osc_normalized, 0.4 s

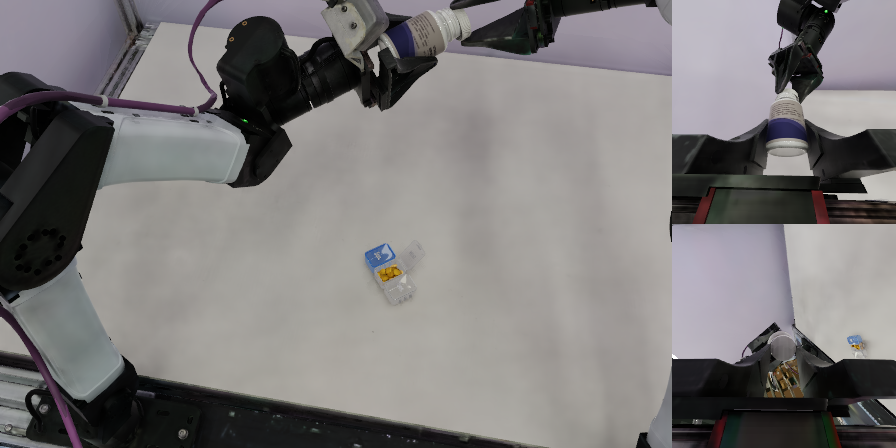R 451 -48 302, 20 88 -42, -17 -40 -90, 38. L 419 8 287, 54 -81 23, -75 -59 -31, 50. Camera -112 8 699, 54 10 -84, 17 -99 -1

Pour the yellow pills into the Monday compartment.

[-0.003, 0.005, 0.002, 0.001, 0.001, 0.004, 1.00, 0.003, -0.004, -0.001, 0.000, 0.000, 0.000, 0.84]
